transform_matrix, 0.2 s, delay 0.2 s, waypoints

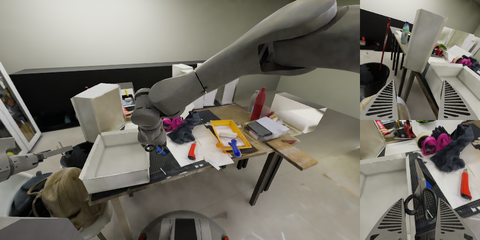R 291 146 149, 54 10 -84, 7 -99 -7, 81. L 262 574 142, 90 -18 -40, -7 -96 28, 113. Base. Camera -235 23 590, 87 1 -50, 1 -100 0
right matrix: 0.841 0.073 0.536 0.291 0.023 -0.995 0.099 0.146 0.540 -0.071 -0.839 0.149; gripper: 0.081
left matrix: 0.437 -0.072 0.897 0.262 0.218 -0.959 -0.183 0.574 0.873 0.275 -0.403 0.142; gripper: 0.113
base: 0.000 0.000 0.000

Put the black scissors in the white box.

right matrix: 0.839 0.133 0.527 0.291 0.062 -0.987 0.149 0.196 0.540 -0.092 -0.836 0.149; gripper: 0.040
left matrix: 0.440 -0.067 0.896 0.262 0.217 -0.960 -0.178 0.574 0.872 0.272 -0.408 0.141; gripper: 0.114
